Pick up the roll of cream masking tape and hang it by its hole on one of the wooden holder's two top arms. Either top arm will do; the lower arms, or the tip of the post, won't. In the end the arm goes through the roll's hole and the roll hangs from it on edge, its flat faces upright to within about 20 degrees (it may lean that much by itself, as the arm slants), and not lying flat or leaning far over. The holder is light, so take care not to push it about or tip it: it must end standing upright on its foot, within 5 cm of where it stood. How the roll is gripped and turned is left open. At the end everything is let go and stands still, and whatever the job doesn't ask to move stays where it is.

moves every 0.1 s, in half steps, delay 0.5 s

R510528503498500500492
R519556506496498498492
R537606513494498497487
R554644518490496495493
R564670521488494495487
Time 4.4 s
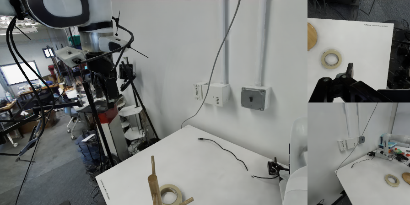C520 R452540368479597512439477576087e370475288

R568678522488492495493
R570678524488492495487
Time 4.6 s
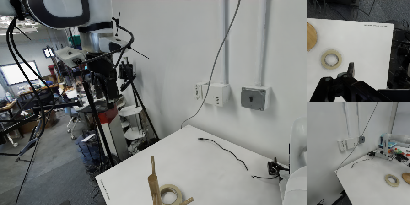C520 R452542368479597512439478576079e371475289

R570674524487492493493
R572670524487492493487
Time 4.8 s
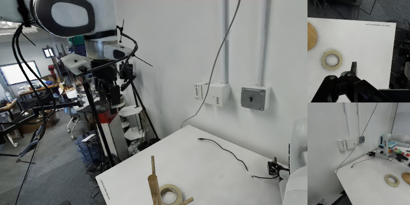C520 R455550369479597510439479577071e374475291

R572668524487492493493
R572668524487492493492
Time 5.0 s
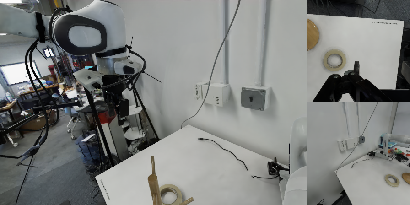C520 R460564371480598507439482577064e379476295

R573668528488492495500
R573668530488492495500
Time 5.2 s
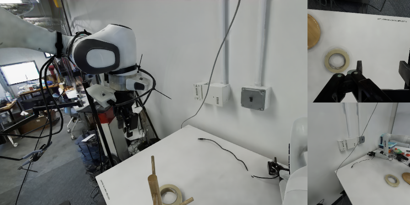C520 R463574372480598505438484577059e383477299

R575670530488492495500
R569664528487494493500
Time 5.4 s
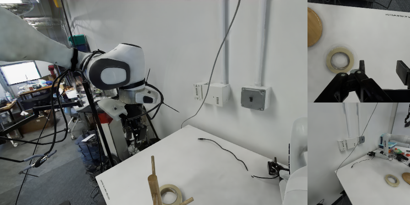C520 R469590373481598501437487576049e392479306

R562656525487494493500
R550628520489496493500
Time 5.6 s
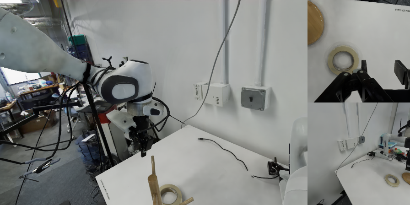C520 R471599374482598498436490576047e397482310

R542602517492498495500
R533558513494498495500
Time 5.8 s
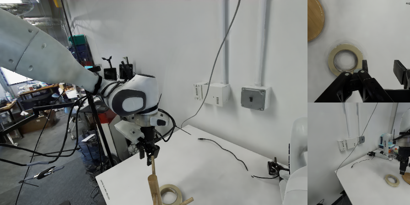C520 R475612375482598495435492576046e404486316

R529526510496500494500
R525504508497500492500
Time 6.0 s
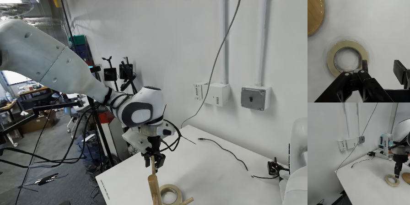C520 R479627377483598491433495574046e412493323

R521494506499502492500
R518494502499502494500
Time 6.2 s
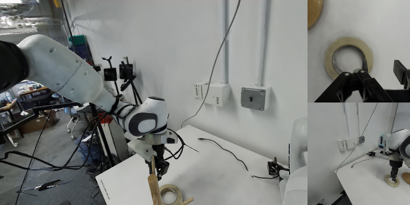C520 R481637377483598489432497574046e417499327

R516496501
R512496499
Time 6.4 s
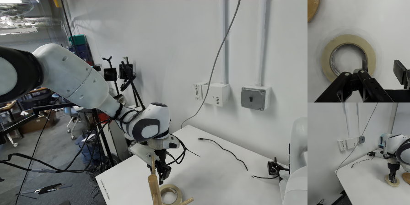C520 R482640378483598488432497573046e419501329

R508498499
hold
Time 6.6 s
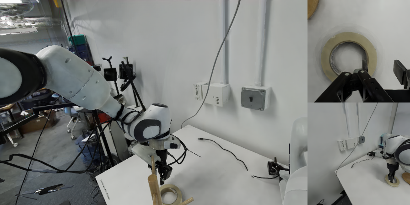C520 R483641379484598488432498573046e419502329

hold
hold
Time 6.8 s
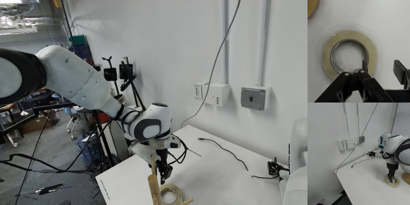C520 R484640379484598488432498574046e419502329

hold
hold
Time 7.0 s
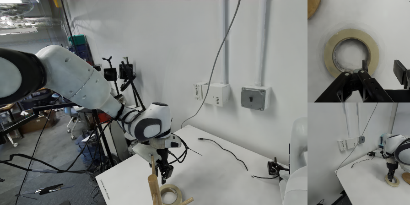C520 R485640379486598488433499574046e419502330

R496520498
R494540497
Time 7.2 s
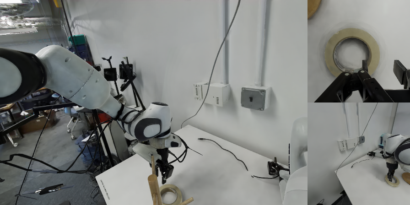C520 R485640379486598488433500574046e419502330

R492566495
R489586493
R490586495
R490578497
R492556499
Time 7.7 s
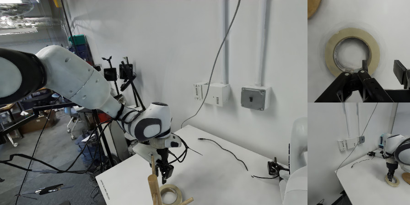C520 R485640379486598488433500574046e419502330

R496536502
R499518506500500500460
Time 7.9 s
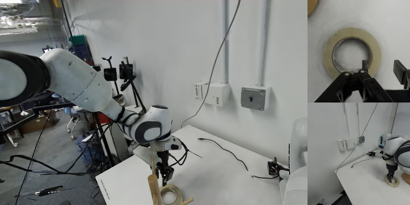C520 R485646378486598488433500574046e421505331

R501508508500500500460
R501502508500500500460
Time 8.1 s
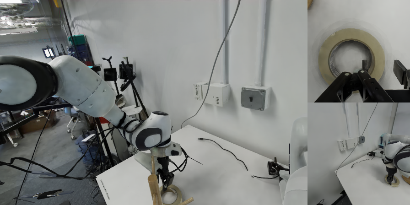C520 R484651377486598487433500574046e422507333

R501502506500500500468
R500500502500500502478
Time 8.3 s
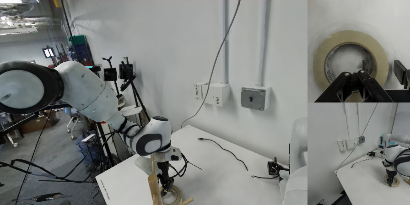C520 R483656377486598487432500574046e423509334

R500498502500500502479
R500480500498500500479
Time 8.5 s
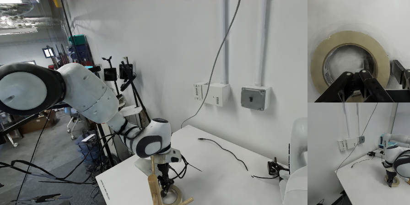C520 R483657377486598487432500574032e424510334

R498462498
R493430493484500501490
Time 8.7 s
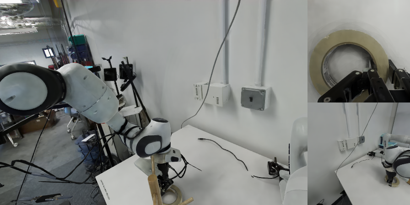C520 R483657377486598487432500574021e424510334

R489398485474502500490
R482362481456502500490
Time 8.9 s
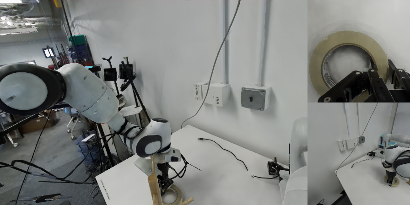C520 R483657377486598487432500574021e424510334

R478338480444502499490
R478328476436504497490
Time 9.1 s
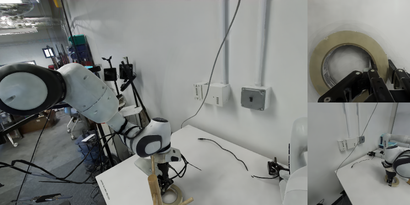C520 R484657378487598487432501574021e423510334

R480330476431504496490
R483336469429504496490
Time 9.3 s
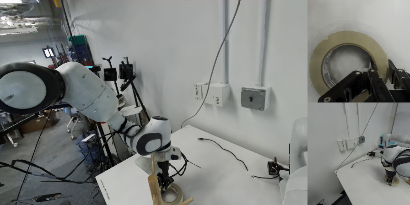C520 R484653377487598482432505573021e422509335

R487344465427506496490
R491350463427506496490
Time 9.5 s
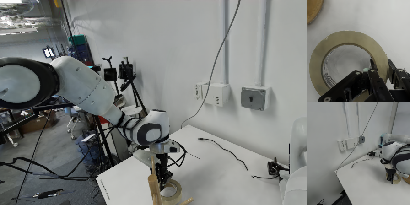C520 R483643375488595470432514572021e418506336

R495356462426506498490
R496364456426506498490
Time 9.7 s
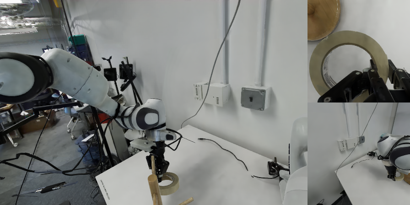C520 R481630374489588454433527569021e414505338

R496368452424506498490
R497386442428508500490
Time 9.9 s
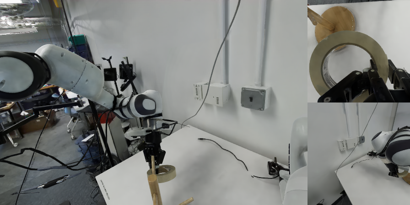C520 R480618372490579439434540563021e411505341

R497402436432508502490
R499432436444506505490
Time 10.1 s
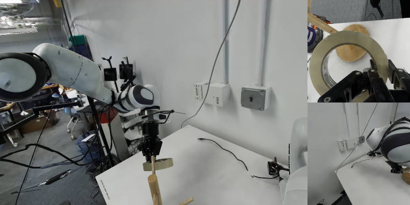C520 R479606368491567426435552555021e410507344

R499456438456506506490
R496474458473506508490
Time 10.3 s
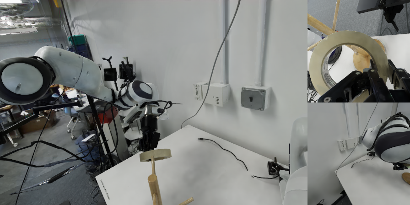C520 R479596364491552415437563545021e409511347

R492480475483506509490
R489482487491504509490
